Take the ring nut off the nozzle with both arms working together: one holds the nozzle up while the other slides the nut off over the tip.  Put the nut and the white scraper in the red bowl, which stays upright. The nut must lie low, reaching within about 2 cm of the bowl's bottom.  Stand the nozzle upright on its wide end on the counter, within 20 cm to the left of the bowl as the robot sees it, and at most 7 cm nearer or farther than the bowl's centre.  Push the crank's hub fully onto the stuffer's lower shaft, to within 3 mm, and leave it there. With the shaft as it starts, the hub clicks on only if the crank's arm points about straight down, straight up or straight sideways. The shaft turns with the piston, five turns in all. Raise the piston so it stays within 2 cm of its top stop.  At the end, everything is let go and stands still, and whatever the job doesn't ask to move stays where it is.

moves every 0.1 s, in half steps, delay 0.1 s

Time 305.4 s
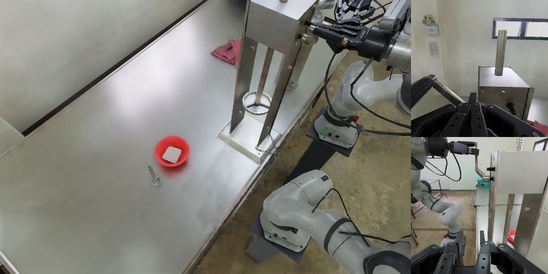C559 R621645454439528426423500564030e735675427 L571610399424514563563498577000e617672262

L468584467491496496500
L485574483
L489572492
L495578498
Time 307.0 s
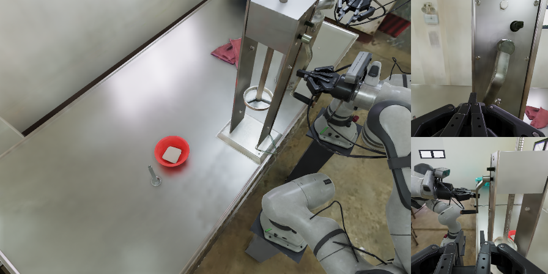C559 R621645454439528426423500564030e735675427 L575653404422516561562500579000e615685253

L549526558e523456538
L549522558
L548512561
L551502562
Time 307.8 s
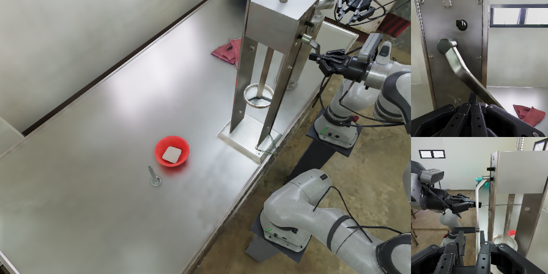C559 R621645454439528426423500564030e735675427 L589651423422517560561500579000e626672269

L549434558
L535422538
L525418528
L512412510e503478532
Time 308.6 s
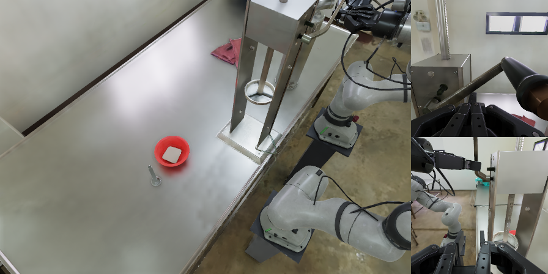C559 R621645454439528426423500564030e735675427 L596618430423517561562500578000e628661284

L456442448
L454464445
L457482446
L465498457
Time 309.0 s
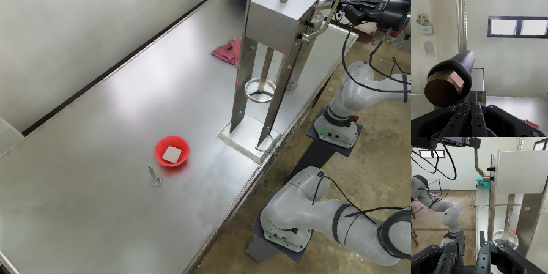C559 R621645454439528426423500564030e735675427 L587605420423517562563500578000e624660280

L463508458
L458514452
L459518454e493528463
L462530456e494532461
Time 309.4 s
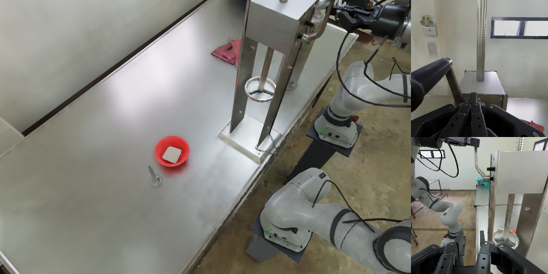C559 R621645454439528426423500564030e735675427 L580604409423516561562500578000e622663273

L462542461
L467544465
L470554468
L471562470
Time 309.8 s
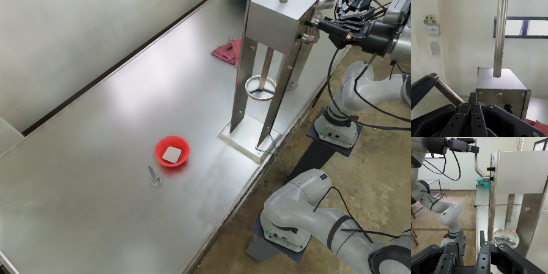C559 R621645454439528426423500564030e735675427 L573608400423516562562499578000e620671265

L468566467
L468580467492496497500
L477576476
L487568488
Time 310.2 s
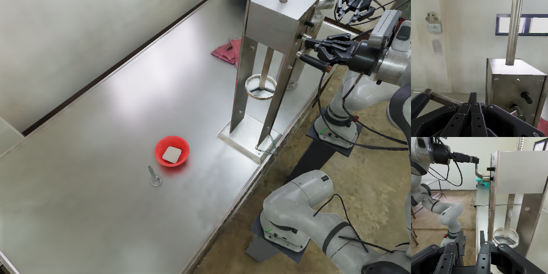C559 R621645454439528426423500564030e735675427 L567618394422516561562500579000e618679258

L492576497
L497582504
L501580506
L510580515
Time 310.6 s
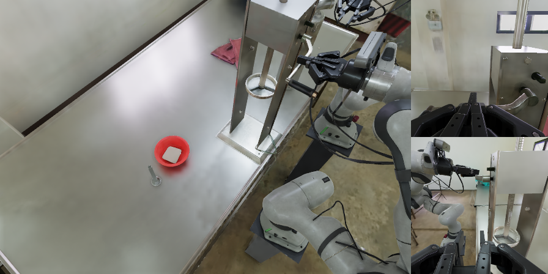C559 R621645454439528426423500564030e735675427 L565630391422516561562500579000e617687253

L516580523
L517578525e475502486
L522572531e476492488
L530570537
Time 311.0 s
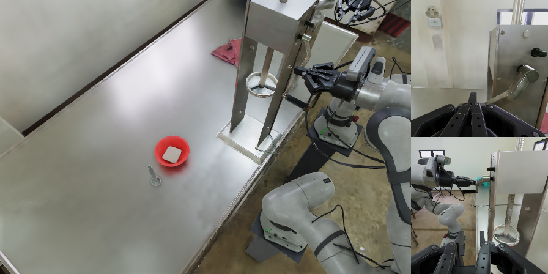C559 R621645454439528426423500564030e735675427 L567642394422516561561500579000e616691251

L529568539
L534558546
L539552554e509462518
L539550554e505456520
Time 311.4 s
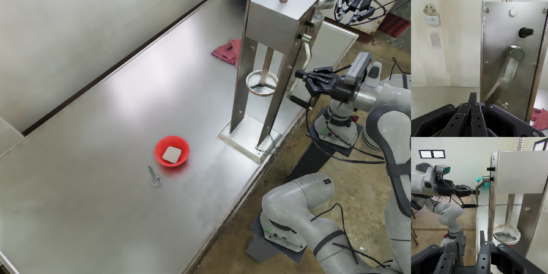C559 R621645454439528426423500564030e735675427 L572651400422516561561500579000e615689251

L542538557
L547528557
L547526557
L548514561
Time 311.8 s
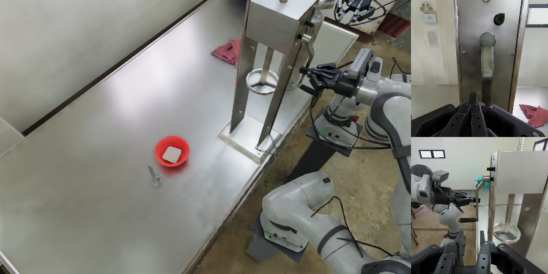C559 R621645454439528426423500564030e735675427 L579655410422516560561501579000e619681257

L551506562
L552502559
L554488562
L557472565
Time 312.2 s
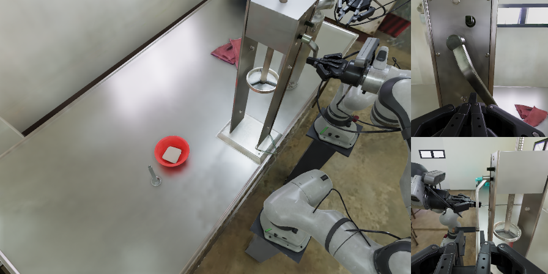C559 R621645454439528426423500564030e735675427 L587654420422517560561501579000e625675266

L558448567
L551436562
L537426542
L529420530e510472546
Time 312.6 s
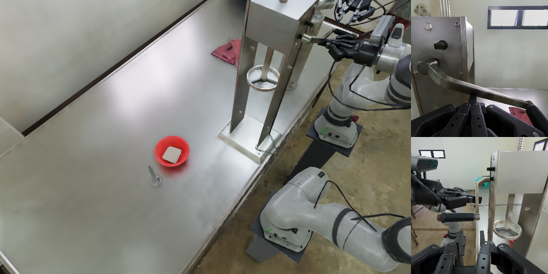C559 R621645454439528426423500564030e735675427 L595642430422517560561501579000e629667277

L514414515e505478536
L505408506
L501446502
L501486502
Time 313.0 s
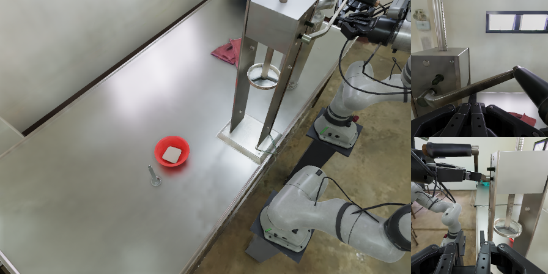C559 R621645454439528426423500564030e735675427 L597625432423517561562500578000e630663284

L502510504
L502510504
L500510504
L502510504
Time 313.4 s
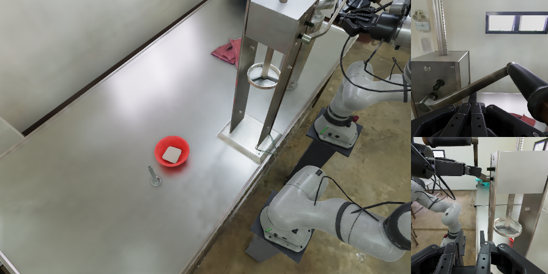C559 R621645454439528426423500564030e735675427 L597623432423517561562500578000e630662285

L502508504
L501504502
hold
hold
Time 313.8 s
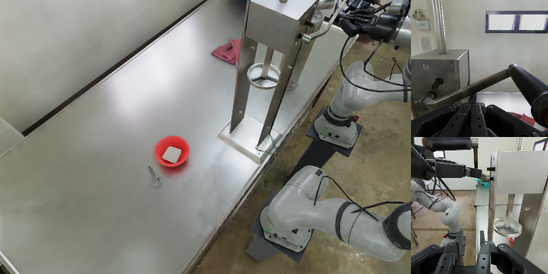C559 R621645454439528426423500564030e735675427 L597624433423518561562500578000e629662285

L498488496
L495476494
L487456484
L481438476
L468426458
L458426447
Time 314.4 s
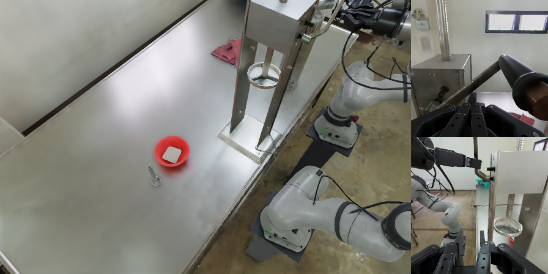C559 R621645454439528426423500564030e735675427 L595617430424519562563500578000e627660284

L452440441
L452458441
L461476450
L460488446
